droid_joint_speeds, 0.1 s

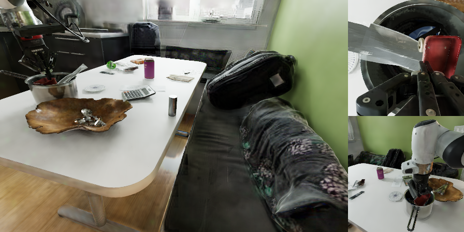R joints 18 22 16 -126 -32 147 -39, 472 295 112, 14 -15 -98, -98 -16 -11, 3. Camera 260 -494 331, 70 53 -49, 63 -78 6

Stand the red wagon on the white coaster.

[-0.27, -0.05, 0.18, 0.48, 0.89, -0.68, -0.50, 1.00]
